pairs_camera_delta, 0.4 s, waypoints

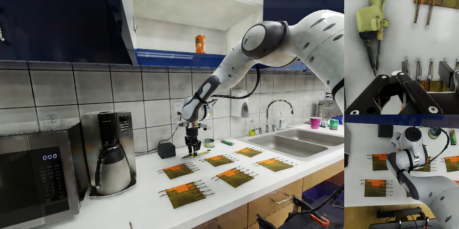R 127 238 858, 5 99 14, 45 10 -89, 49. Camera 424, -5 -99 -13

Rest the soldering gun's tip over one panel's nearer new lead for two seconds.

position x=+30 y=-5 z=+65 rotation rx=-0.6 ry=-1.5 rz=-0.1 grip=-1
